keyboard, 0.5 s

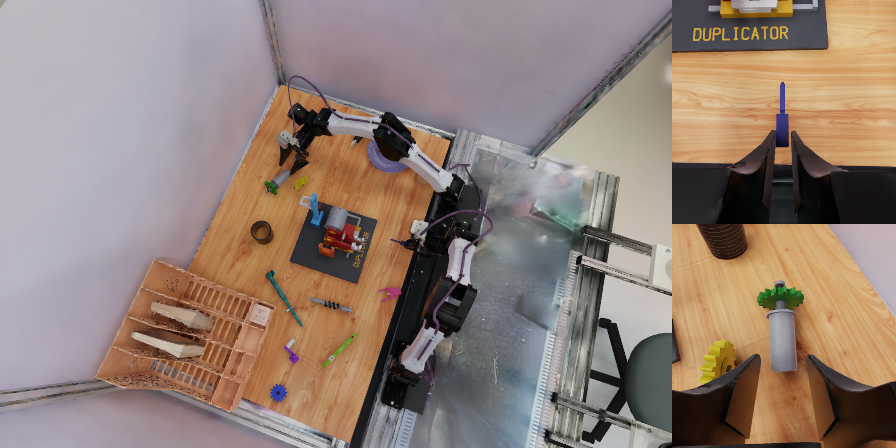R -173 1289 617, -61 35 -71, -76 0 66, 49. L 243 1294 337, -81 52 29, 34 -1 94, 12. Camera 1349, 0 95 30, 100 0 0

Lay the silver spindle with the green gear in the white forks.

R> x1 L> r1 x12
